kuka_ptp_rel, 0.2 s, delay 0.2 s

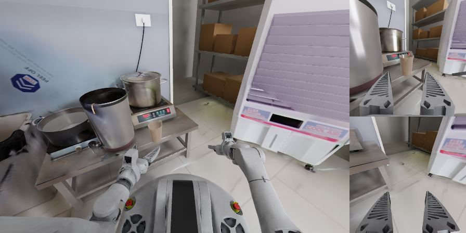R joints -67 -1 1 -101 -1 -55 0, 501 -250 -24, 76 -3 -65, -2 -100 2, 118. L joints 106 3 0 -121 -1 5 -7, 371 189 98, 97 -15 -18, -15 -99 0, 119. Base. Camera -127 27 615, 84 2 -54, 3 -100 0

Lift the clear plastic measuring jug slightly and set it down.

R: GRIP(119.0)
SET_base({forward 4.9, left 8.9, turn_left -1.10})
